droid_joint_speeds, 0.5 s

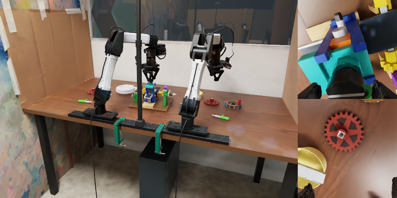R joints -11 113 110 -73 -1 50, 424 -331 205, 23 -4 -97, -86 -47 -19, 67. L joints -34 109 102 -83 1 -108, 298 47 186, 0 -2 -100, 96 -27 0, 50. Camera -982 -405 575, 88 32 -36, 34 -94 0

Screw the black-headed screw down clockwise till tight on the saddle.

[0.00, 0.00, 0.00, 0.00, 0.00, 0.00, 0.29, 0.00, -0.01, -0.01, 0.00, 0.00, 0.00, 0.47]
